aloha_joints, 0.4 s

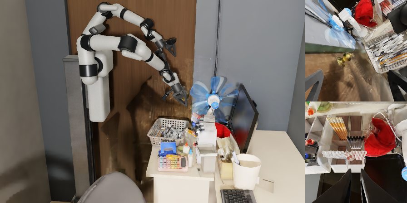R joints -96 19 -103 -86 -29 -4 -44, 499 -17 265, 49 -5 -87, 11 99 0, 13. L joints -151 34 -126 -100 120 37 -6, 399 144 492, 56 -1 -83, -52 -78 -34, 89. Camera 497 -1751 909, -10 93 -34, 99 11 0
[-2.638, 0.600, -2.202, -1.738, 2.101, 0.640, -0.110, 0.99, -1.676, 0.331, -1.798, -1.505, -0.506, -0.074, -0.775, 0.14]

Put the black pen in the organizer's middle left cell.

[-2.638, 0.600, -2.202, -1.738, 2.101, 0.640, -0.110, 0.99, -1.669, 0.306, -1.853, -1.514, -0.633, -0.150, -0.678, 0.14]
